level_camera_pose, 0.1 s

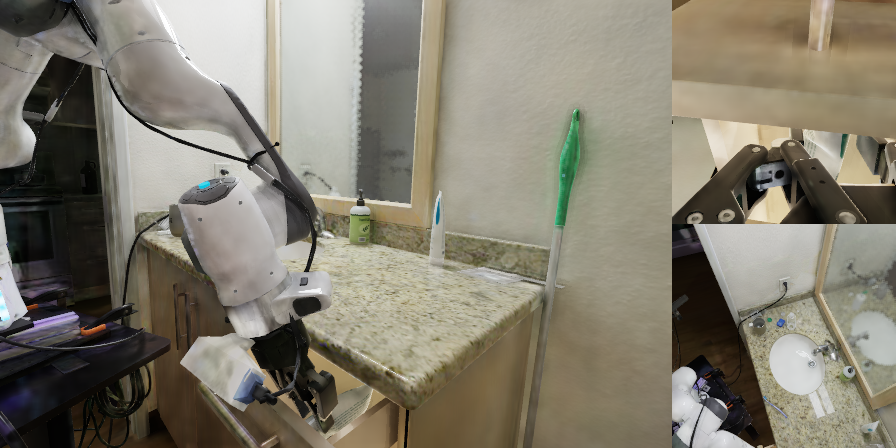R -22 341 421, 34 93 14, -68 13 73, 46. Camera 240, 0 16 99, 100 -2 0
R494585355534593514432513573046

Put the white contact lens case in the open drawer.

R493582355533593514432513573046
